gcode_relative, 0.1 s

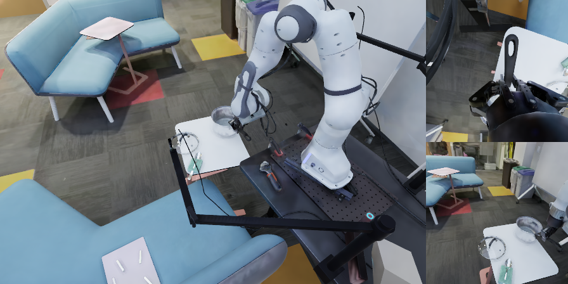R 402 137 103, 0 0 -100, 3 100 0, 24. Camera -330 743 1057, 57 -34 -75, -52 -86 0

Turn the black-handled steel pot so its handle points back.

G91 G1 X0.0 Y0.0 Z0.0 A0.0 B0.0 C0.0 S6.1
